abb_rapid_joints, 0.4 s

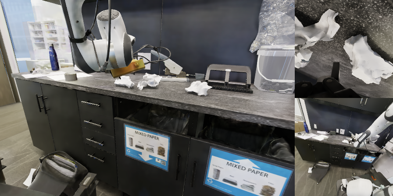R joints -4 37 0 -118 -23 204 -12, 744 33 92, 73 12 -67, -41 86 -29, 72. Camera 34 -242 223, 92 21 -32, 23 -97 1
MoveAbsJ [-3.6,36.7,0.3,-117.6,-22.6,204.3,-12.0], vmax, fine, tool0;
g_MoveTo 72.3;

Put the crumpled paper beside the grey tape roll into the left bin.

MoveAbsJ [-6.7,38.6,3.0,-114.3,-26.5,202.6,-12.8], vmax, fine, tool0;
g_MoveTo 71.5;
